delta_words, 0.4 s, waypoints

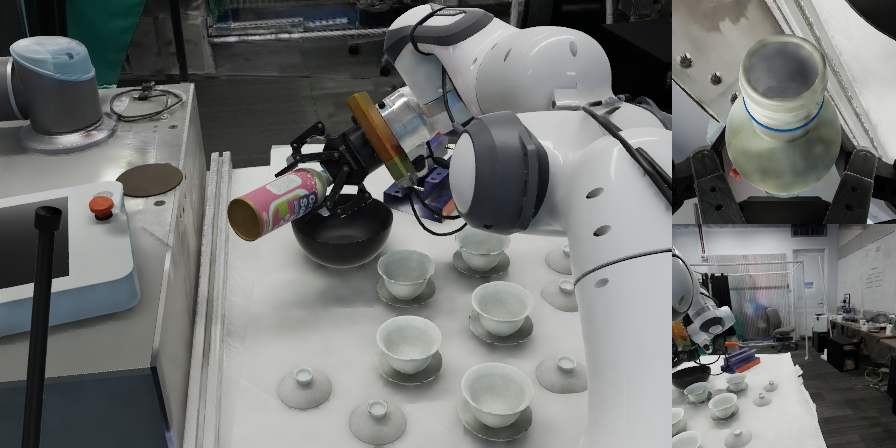R -86 567 940, -85 46 -27, 53 68 -50, 67. Camera 732, -2 55 83, 100 4 0

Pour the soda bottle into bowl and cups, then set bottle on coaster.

R right 10 down 10 away 13 tipnear 2 cw 1 tipleft 1 close 40
